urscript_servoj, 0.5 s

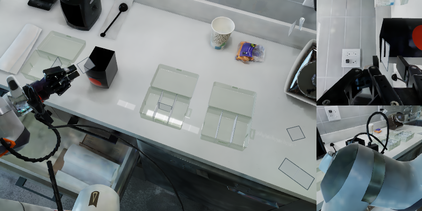R joints 89 38 -43 -123 -69 105 56, 528 191 123, 66 -75 1, 1 -1 -100, 30. Camera -1 -151 962, 45 4 -89, 9 -100 0
servoj([1.5560, 0.6574, -0.7561, -2.1464, -1.2007, 1.8390, 0.9857])
rq_move(162)

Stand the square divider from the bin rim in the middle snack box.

servoj([1.5268, 0.6613, -0.7790, -2.1530, -1.2363, 1.8869, 0.9962])
